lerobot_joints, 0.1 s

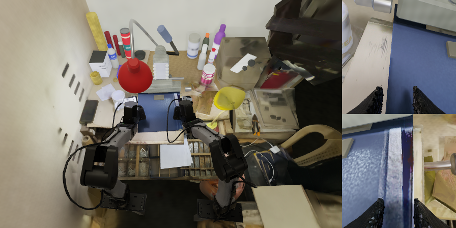R joints 28 110 70 6 7 22, 483 -1 16, 78 27 -57, 16 -96 -24, 31. L joints -1 91 48 9 -4 -18, 448 227 32, 84 4 -55, 20 -95 23, 32. Camera -92 11 854, 54 3 -84, 9 -100 2
{"right_j1.pos": 27.8, "right_j2.pos": 110.1, "right_j3.pos": 69.6, "right_j4.pos": 5.6, "right_j5.pos": 6.6, "right_j6.pos": 21.6, "right_grip.pos": 33, "left_j1.pos": -1.3, "left_j2.pos": 90.7, "left_j3.pos": 48.4, "left_j4.pos": 9.1, "left_j5.pos": -4.3, "left_j6.pos": -18.5, "left_grip.pos": 34}

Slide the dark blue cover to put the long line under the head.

{"right_j1.pos": 26.1, "right_j2.pos": 107.6, "right_j3.pos": 70.0, "right_j4.pos": 3.0, "right_j5.pos": 4.8, "right_j6.pos": 19.5, "right_grip.pos": 34, "left_j1.pos": 0.4, "left_j2.pos": 88.7, "left_j3.pos": 47.8, "left_j4.pos": 5.8, "left_j5.pos": -1.6, "left_j6.pos": -16.5, "left_grip.pos": 34}
